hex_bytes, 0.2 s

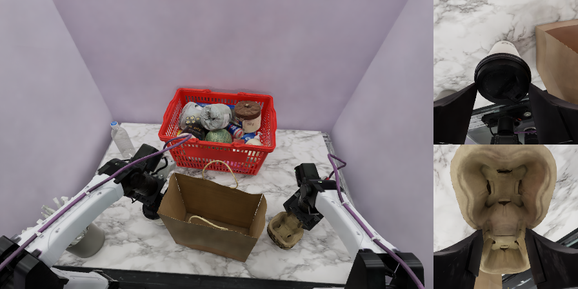R 293 750 291, 25 95 17, 60 -1 -80, 61. L -209 683 318, 13 95 28, 91 0 -42, 77. Camera 833, 0 76 65, 100 -1 0

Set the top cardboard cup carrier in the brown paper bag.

80380F7CF7EE7F2800592800800800800800800236
